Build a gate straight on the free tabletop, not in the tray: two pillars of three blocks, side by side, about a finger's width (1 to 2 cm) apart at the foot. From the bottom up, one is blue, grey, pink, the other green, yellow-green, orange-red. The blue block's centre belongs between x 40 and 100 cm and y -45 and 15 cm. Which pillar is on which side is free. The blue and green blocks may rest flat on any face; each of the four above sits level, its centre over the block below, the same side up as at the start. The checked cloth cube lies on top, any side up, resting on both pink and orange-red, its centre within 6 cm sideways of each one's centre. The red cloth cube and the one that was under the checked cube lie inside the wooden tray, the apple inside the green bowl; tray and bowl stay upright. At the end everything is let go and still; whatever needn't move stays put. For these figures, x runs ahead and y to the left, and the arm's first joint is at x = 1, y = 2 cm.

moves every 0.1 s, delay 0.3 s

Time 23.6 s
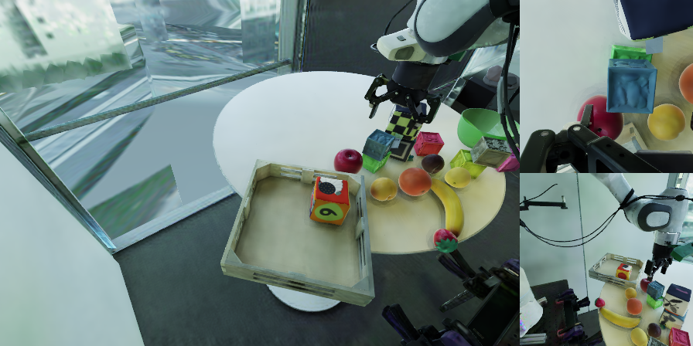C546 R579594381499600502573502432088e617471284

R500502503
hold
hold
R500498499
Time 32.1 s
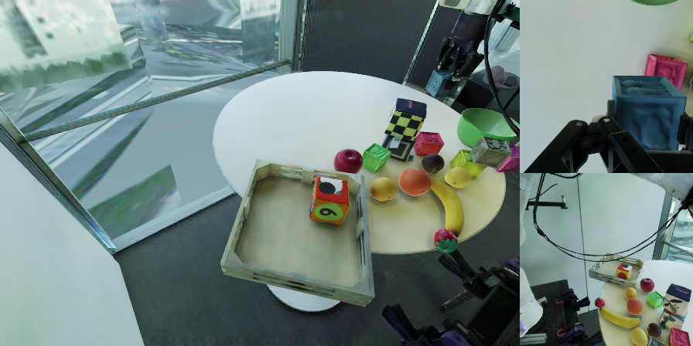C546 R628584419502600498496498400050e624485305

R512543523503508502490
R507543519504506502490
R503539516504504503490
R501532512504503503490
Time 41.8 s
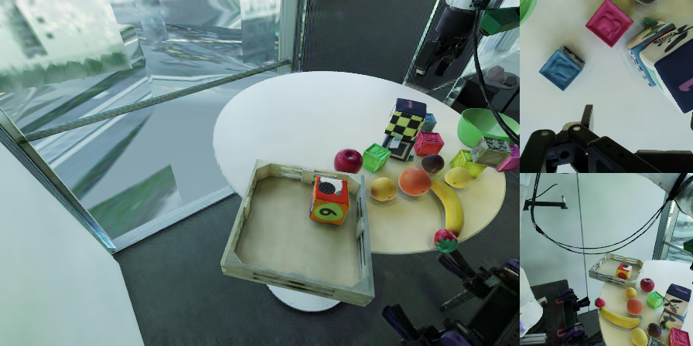C546 R611580413498600501412499453088e617479297

R484495465499531498500
R484497466499531498500
R484498467500531498500
R484501468500531498500
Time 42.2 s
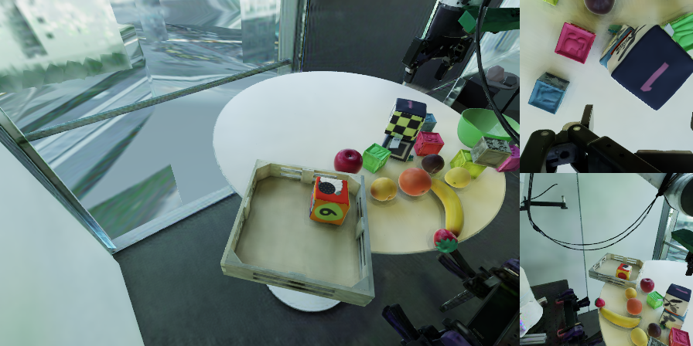C546 R603578407498600500402498480088e615476292

R484503469501531498500
R484506470501531498500
R484508470501531497500
R484511470501531498500
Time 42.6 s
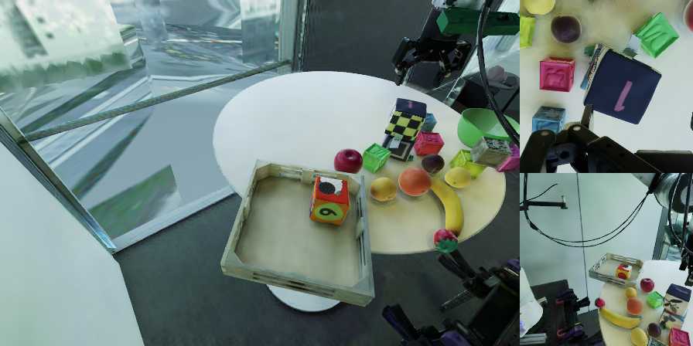C546 R596578400498600499400498509088e614474288

R484514470501531498500
R485520471501531498500
R485524471501531498500
R487531473501528499500
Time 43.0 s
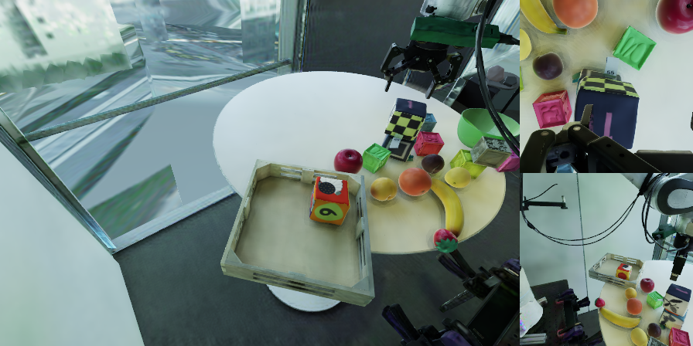C546 R588581394499600499407499537088e612472284

R488537475501525499500
R492540480501520500500
R496539486501515500500
R499535490501511500500
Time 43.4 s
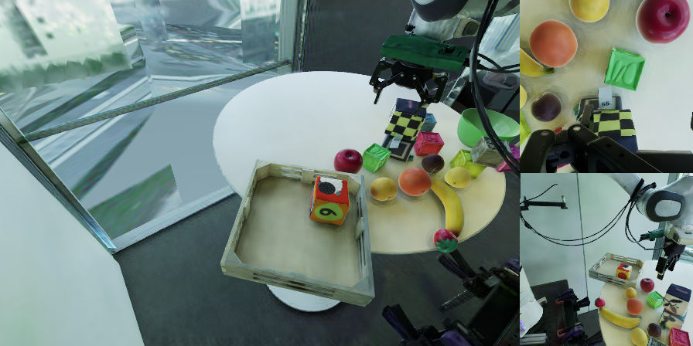C546 R582588388500600500420500560088e610472282

R501524493500508499500
R501519494500506499500
R500516495501505500500
R500515496501505500500
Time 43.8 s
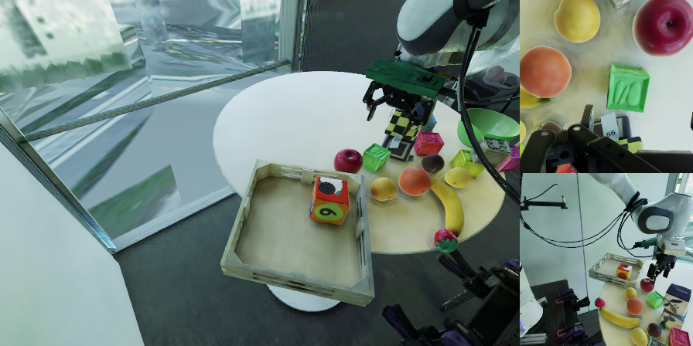C546 R580599384500600500428500569088e607474283

R501515496501504500500
R501514495501504500500
R502514495501504500500
R502513495500503500500
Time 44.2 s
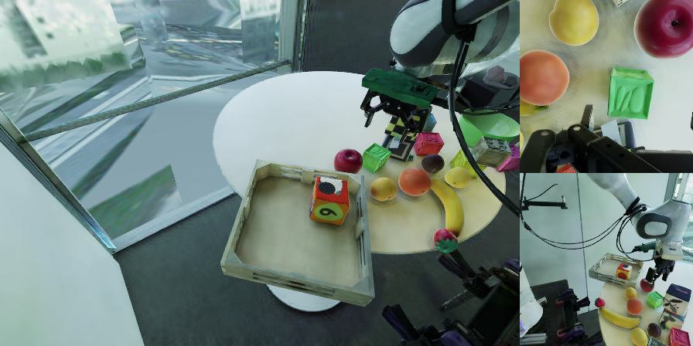C546 R580603384500600500429501571088e605476285

R502513495500503500500
R502509496
R502506497
R502504497
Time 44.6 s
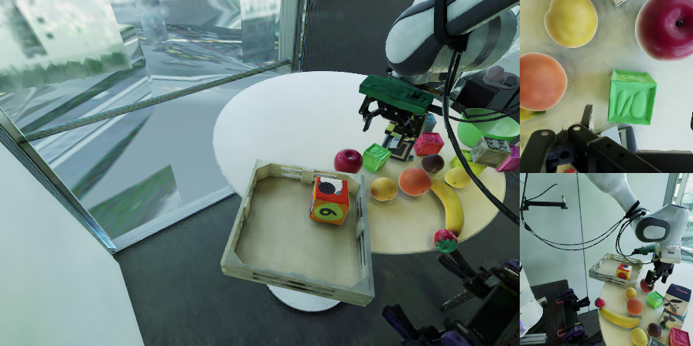C546 R580606384501600500430501571088e604477286

R502502497
R502502497
R502502497
R502502496
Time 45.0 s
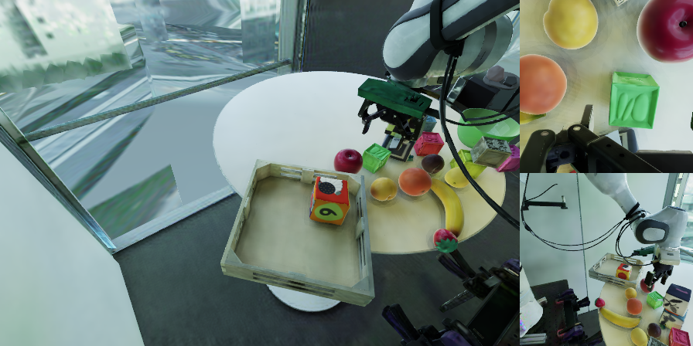C546 R580608384501600499430501571088e603477287

R501501497
R500499498
R499498498
R499497499
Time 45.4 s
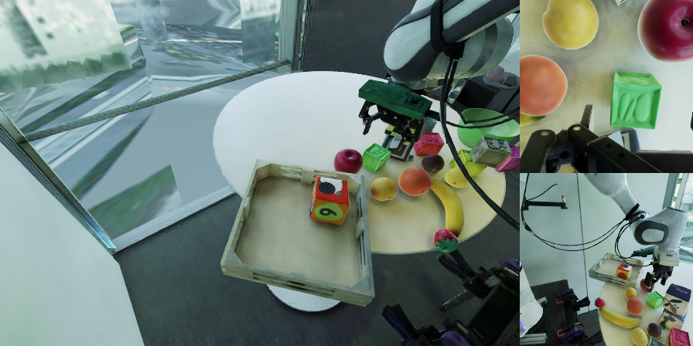C546 R580609384501600500431501572088e603477287

R500497499
R500497499
R500498499
R500499499
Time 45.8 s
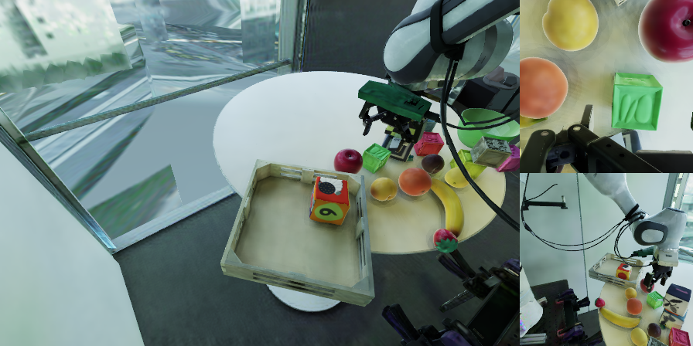C546 R580609383501600500432501573088e603477287

R501499499
hold
hold
R501507500500501500500
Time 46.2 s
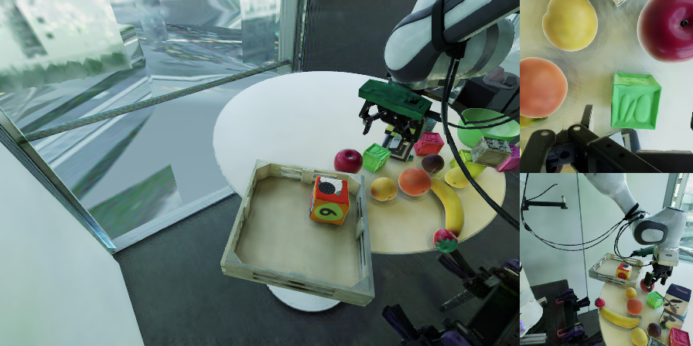C546 R580608383500600500432500573088e603477286

R502514501500503500500
R502523501
R501529503
R501527504
R500527506
R500524507
R499521507
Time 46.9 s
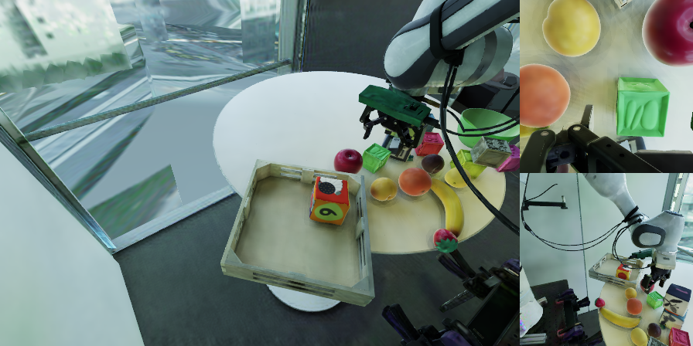C546 R580612382500600500434500575088e603478287

R499519507
R499517508
R499516508
R499516508
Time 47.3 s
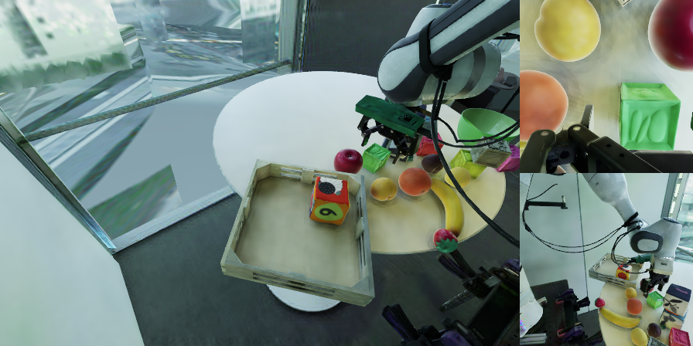C546 R581618381500600500435500576088e601480289

R499515508
R499514509
R499511509
R499509509
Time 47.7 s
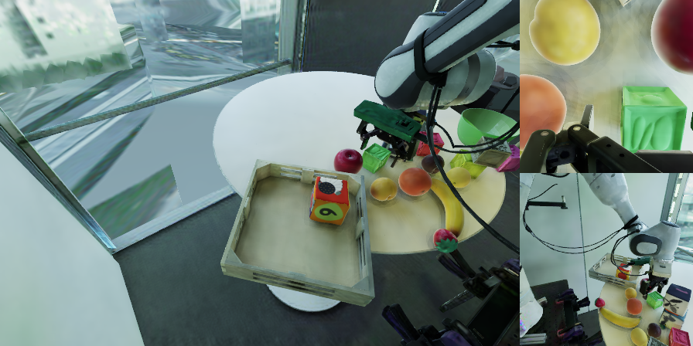C546 R581621381500600500435501576088e600481291

R499507509
R498507509
R498507509
R498506509
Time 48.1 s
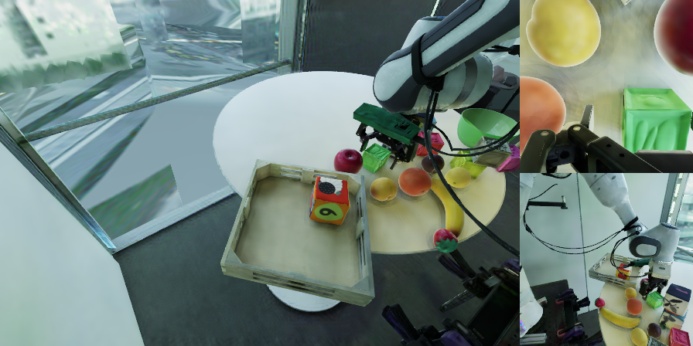C546 R581622381501600500435501576088e600482291

R499505507
R499503505
R499501502
hold
